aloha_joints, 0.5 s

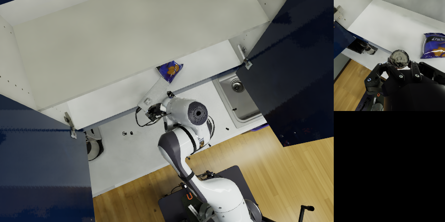R joints 3 -2 1 -76 14 104 153, 619 106 726, 47 27 -84, 48 -88 -1, 58. Camera 340 166 1683, 23 -10 -97, -40 -92 0
[0.056, -0.040, 0.022, -1.325, 0.248, 1.817, 2.678, 0.66]

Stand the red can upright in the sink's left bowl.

[0.055, -0.167, 0.006, -1.494, 0.288, 1.877, 2.617, 0.21]
